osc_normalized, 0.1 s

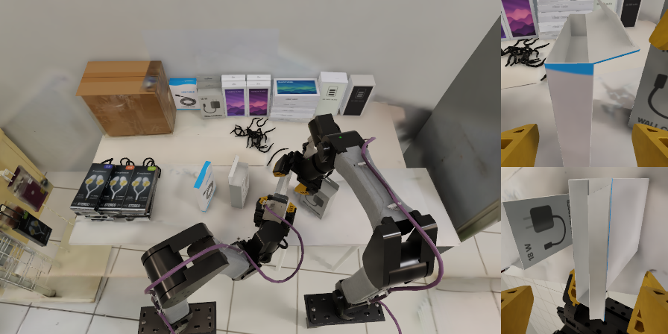R 317 -99 183, 15 51 -84, -38 -76 -53, 69. L 285 -74 106, 90 -38 -23, -38 -92 2, 60. Camera -85 29 895, 54 -3 -84, -7 -100 -1

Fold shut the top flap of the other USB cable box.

[0.000, 0.004, 0.000, 0.000, 0.000, 0.000, -0.51, 0.000, 0.001, 0.002, 0.000, 0.000, 0.000, -0.28]
